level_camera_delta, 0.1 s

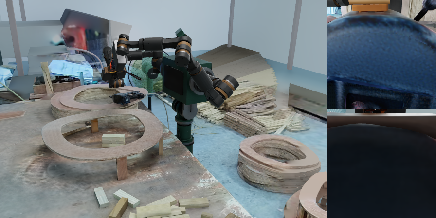R -275 368 1741, 26 -61 -75, 94 -2 35, 61. L -271 361 1731, -28 62 73, 21 78 -58, 64. Base. Head -25 40. Camera 841, 0 34 94, 100 0 0

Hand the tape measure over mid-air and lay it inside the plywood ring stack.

R500503500501500500459 L500500500500500500508
